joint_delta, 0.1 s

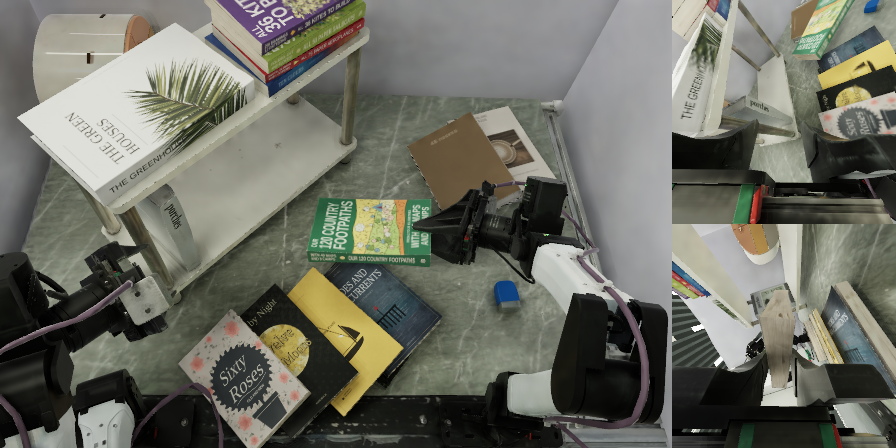R joints -7 79 37 -4 -71 60, 272 -169 185, 36 91 -23, -31 -12 -94, 28. L joints 20 25 56 -66 56 63, 142 219 291, 70 -64 -30, -68 -50 -53, 64. Camera -180 6 957, 52 -4 -86, -1 -100 4

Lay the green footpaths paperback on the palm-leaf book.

R546543541597533653489 L299549532621297480499
